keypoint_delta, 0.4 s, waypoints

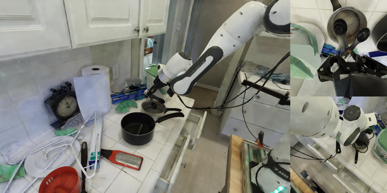R 53 446 787, -43 84 34, -47 11 -87, 46. Camera 585, 3 51 86, 100 -7 0

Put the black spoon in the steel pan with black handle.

R502498512472501465514494533
